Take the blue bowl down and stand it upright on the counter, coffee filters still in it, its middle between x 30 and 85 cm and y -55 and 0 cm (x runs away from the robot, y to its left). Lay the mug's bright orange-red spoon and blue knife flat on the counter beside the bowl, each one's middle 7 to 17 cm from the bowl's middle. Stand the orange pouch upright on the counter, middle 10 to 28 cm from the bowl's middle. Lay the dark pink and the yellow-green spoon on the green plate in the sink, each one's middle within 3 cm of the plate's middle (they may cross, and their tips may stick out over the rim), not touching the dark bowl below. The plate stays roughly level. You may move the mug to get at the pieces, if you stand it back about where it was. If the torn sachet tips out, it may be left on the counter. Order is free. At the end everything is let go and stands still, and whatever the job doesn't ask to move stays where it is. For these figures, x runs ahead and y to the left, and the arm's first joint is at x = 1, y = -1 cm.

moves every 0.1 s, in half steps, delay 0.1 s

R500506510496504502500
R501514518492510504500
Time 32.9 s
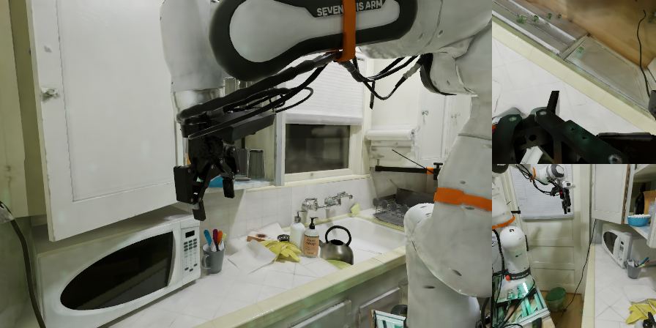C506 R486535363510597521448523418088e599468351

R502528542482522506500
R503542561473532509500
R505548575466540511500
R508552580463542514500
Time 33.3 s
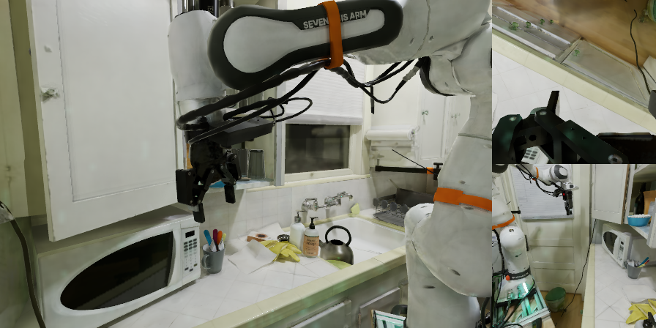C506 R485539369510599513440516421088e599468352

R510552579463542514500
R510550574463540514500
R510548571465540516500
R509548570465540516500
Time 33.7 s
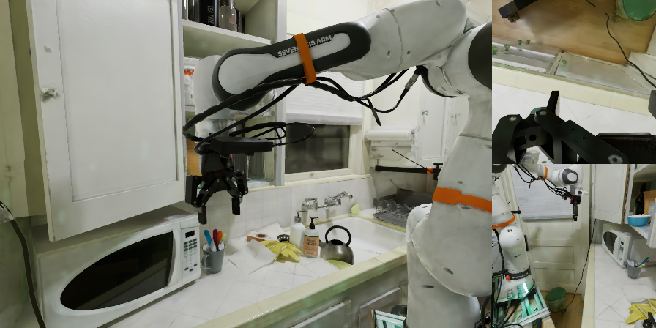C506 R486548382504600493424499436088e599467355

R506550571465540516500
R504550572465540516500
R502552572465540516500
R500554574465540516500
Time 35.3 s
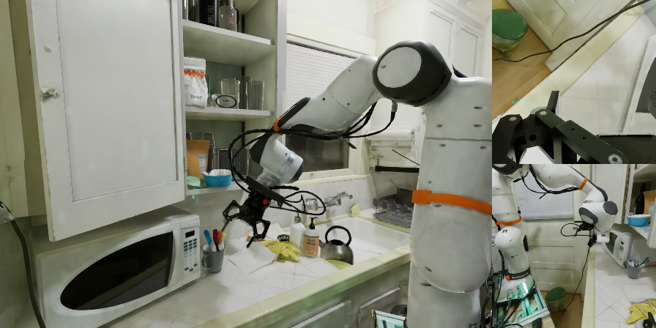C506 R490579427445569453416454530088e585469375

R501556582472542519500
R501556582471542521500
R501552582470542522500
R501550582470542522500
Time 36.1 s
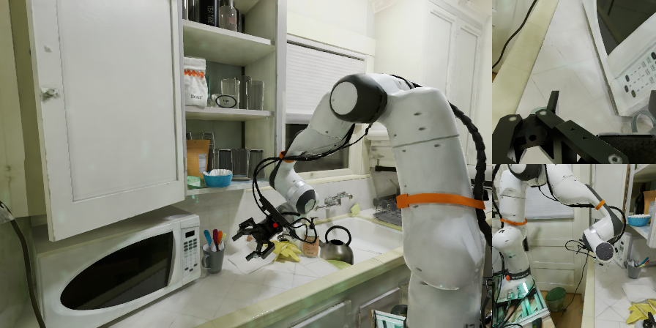C506 R492596449416546470449457575088e573477393

R492538572478528516500
R492540572478528516500
R488538577476530514500
R487528566480526512500
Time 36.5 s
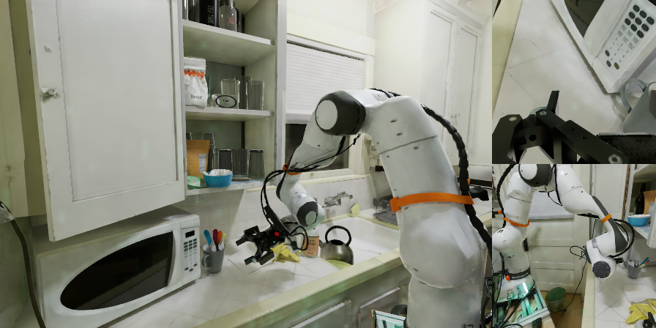C506 R492604459409537480466464587088e569483402

R484534569476526511500
R479540575471530511500
R480532568474526510500
R470538571472524506500
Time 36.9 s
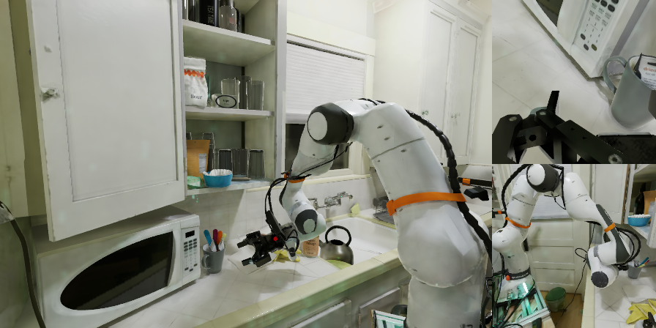C506 R491609468406532490480471594088e566489408

R463540573470522502500
R458540576470522499500
R466532560478516498500
R465530554481512495500
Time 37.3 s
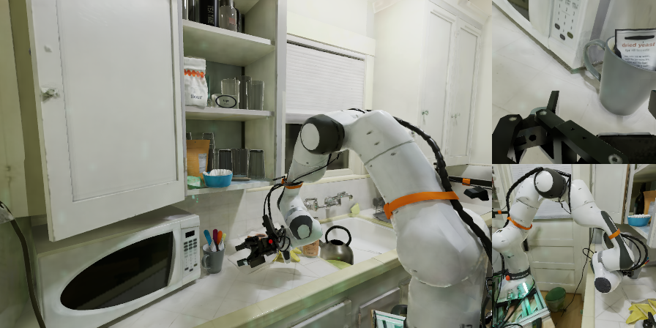C506 R488615476405531496490483598088e562495413

R469526549482510494500
R467524548482510494500
R470522545483510492500
R473522537485508493500
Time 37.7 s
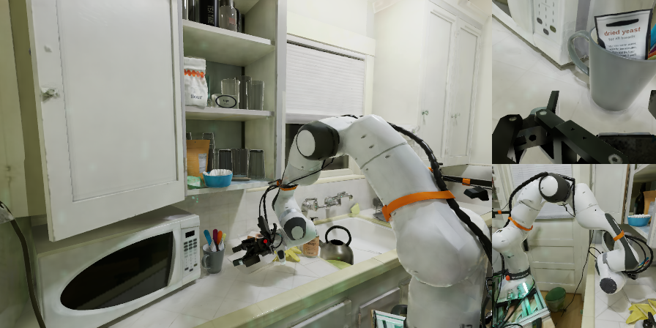C506 R484618481406533497493491599088e560498415

R477520533488506493500
R478518528489506494500
R479518527489504494500
R479518524489504494500
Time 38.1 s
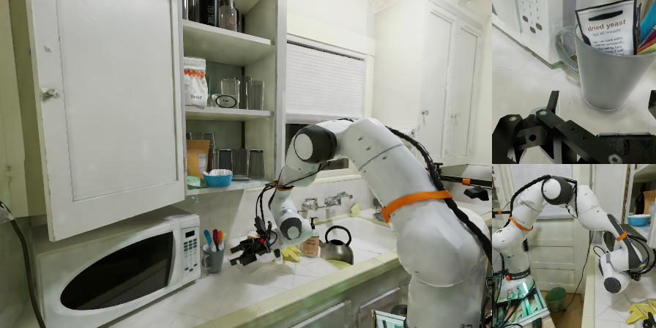C506 R482620484406535498496496600088e559501416

R480516522491504495500
R484514518494504495500
R489512514495502496500
R491508511
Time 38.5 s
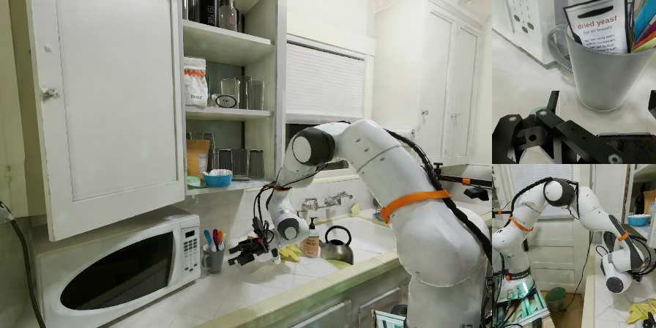C506 R480621486407536498497498600088e558502417

R491506511
R493506509
R493506509
R494506508
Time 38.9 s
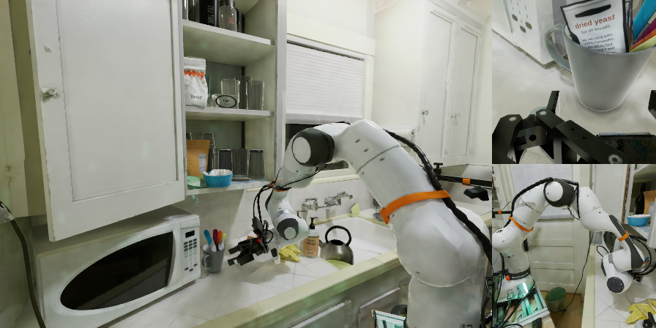C506 R480621487407537498497499600088e558503417

R496504505
R499504502
hold
hold
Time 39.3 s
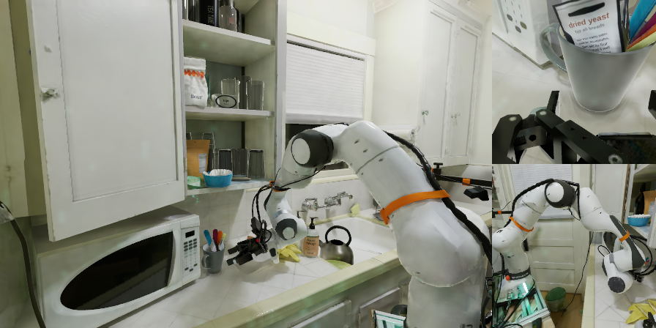C506 R479622488407537498498500600088e557503417

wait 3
R492504501
R481510505
R462518506
R452526506
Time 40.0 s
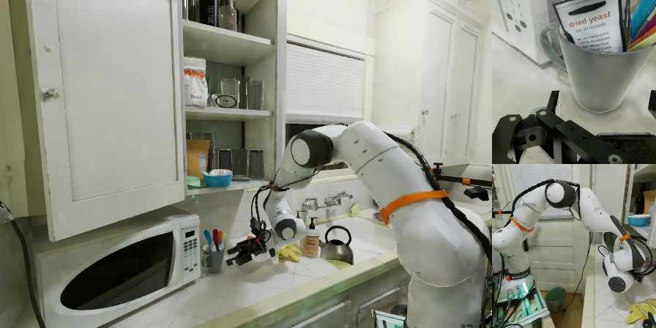C506 R478623487407537498497500600088e557504418

R452526506
R455524505
R460520509
R466516511
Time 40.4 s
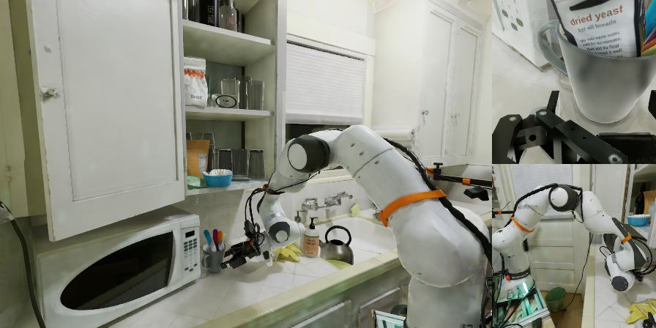C506 R472626487408538496495500600088e555508418

R474510510
R477508510500506503500
R480506510500506503500
R477506510500506503500
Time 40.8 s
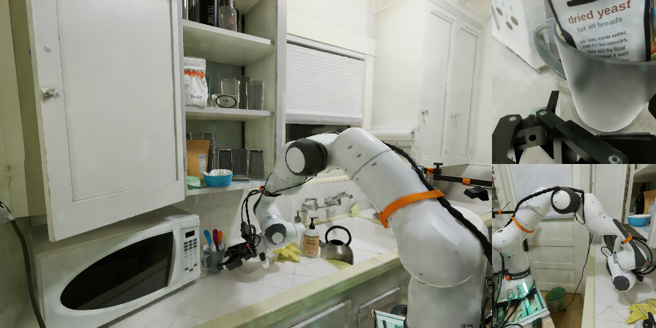C506 R468627487408538495495500600088e553510419

R480506510500506503500
R484506508
R488504509
R491502508502506501460
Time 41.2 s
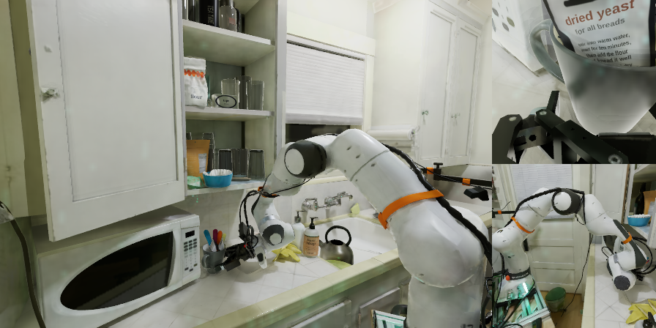C506 R466628487408538495495500600088e552511419

R494500508502506501460
R492500507500506503460
R493500502500504503460
R497500500502502501460
